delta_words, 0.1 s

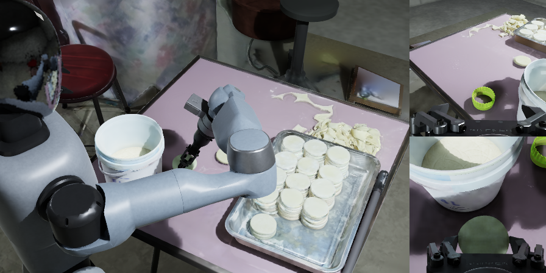R -60 1151 1158, -40 90 17, 41 0 91, 74. L -404 994 1341, 79 57 22, 26 0 -97, 103. Camera 1243, 0 67 74, 100 0 0

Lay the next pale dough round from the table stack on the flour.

R up 56 tipaway 0 close 1
